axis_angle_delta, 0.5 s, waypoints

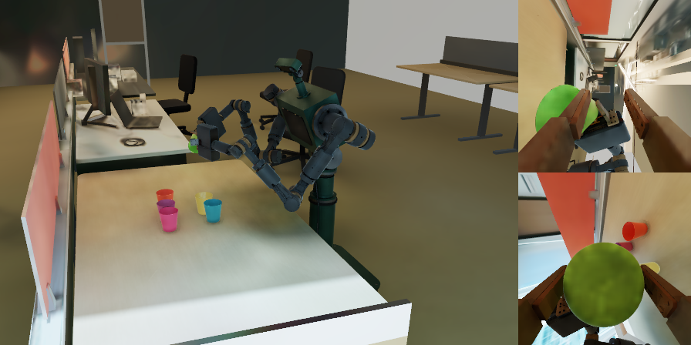R 610 -91 285, 78 48 -39, -39 -11 -91, 59. L 656 14 324, 39 -92 3, 3 4 100, 30. Base. Head 12 49. Camera 1089 1968 882, -33 -88 -34, -94 35 0

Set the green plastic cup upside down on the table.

right position: -7.2 -3.1 -15.1; rotation: -0.98 0.13 0.14 53.8; gripper: 5.5
left gripper: 3.0
base: 0.0 0.0 0.0
head: 0.0 -0.1
